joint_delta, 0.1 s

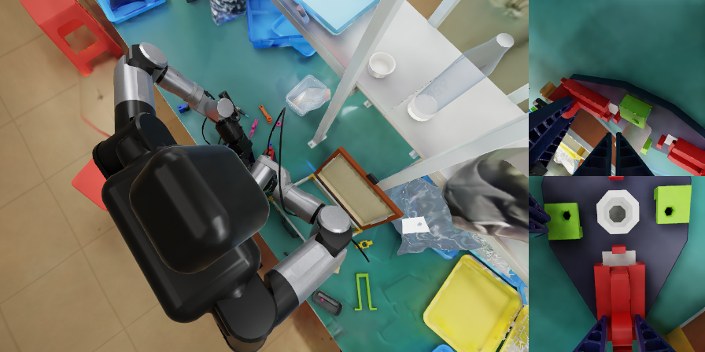R joints -78 -16 93 -101 -57 72 -23, 219 51 35, 10 10 -99, 68 -74 0, 23. L joints -36 73 -76 -102 140 27 -30, 241 138 50, 0 -72 -69, 64 53 -55, 6. Camera 118 -109 1044, 13 19 -97, 81 -58 0

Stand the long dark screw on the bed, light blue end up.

R500500500499500500500499 L490512496482496496488501
